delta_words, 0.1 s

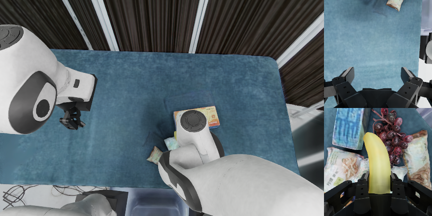R 99 796 133, 6 100 -5, -72 1 -69, 32. L -251 554 212, 1 100 0, -9 0 -100, 85. Camera 868, -1 93 37, 100 1 0

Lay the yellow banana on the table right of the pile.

R up 11 near 1 close 5
